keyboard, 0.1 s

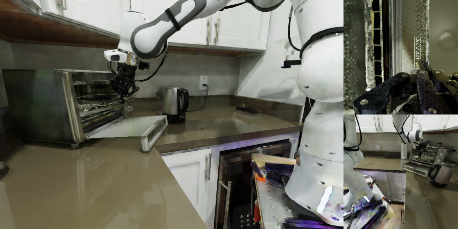R -216 111 728, -25 94 23, 94 29 -17, 4. Camera 264, 0 23 97, 100 -1 0

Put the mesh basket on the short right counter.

> d15 r1 s3 x4
